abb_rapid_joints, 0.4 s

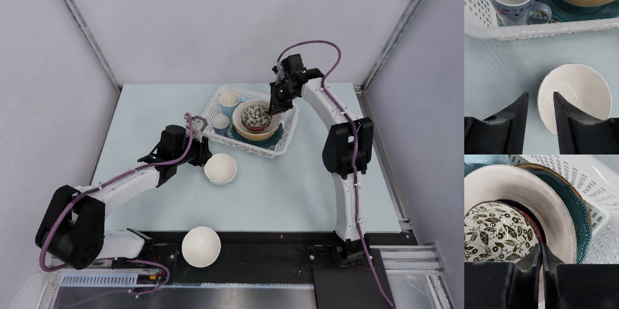R joints 15 132 123 -51 -14 12, 506 -115 124, 41 37 -84, 20 -93 -31, 3. L joints -24 80 40 5 10 -3, 331 125 113, 67 -49 -56, -50 -85 15, 31. Camera -119 13 856, 51 2 -86, 1 -100 -2
T_ROB_R: MoveAbsJ [14.9,132.2,123.3,-50.8,-14.5,12.0], vmax, fine, tool0;
T_ROB_R: g_MoveTo 2.8;
T_ROB_L: MoveAbsJ [-24.4,79.6,40.0,4.6,9.9,-3.4], vmax, fine, tool0;
T_ROB_L: g_MoveTo 31.5;

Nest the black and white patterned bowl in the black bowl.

T_ROB_R: MoveAbsJ [15.1,128.5,117.0,-44.6,-11.8,14.1], vmax, fine, tool0;
T_ROB_R: g_MoveTo 0.0;
T_ROB_L: MoveAbsJ [-25.1,83.7,36.4,11.5,8.7,-4.3], vmax, fine, tool0;
T_ROB_L: g_MoveTo 32.4;
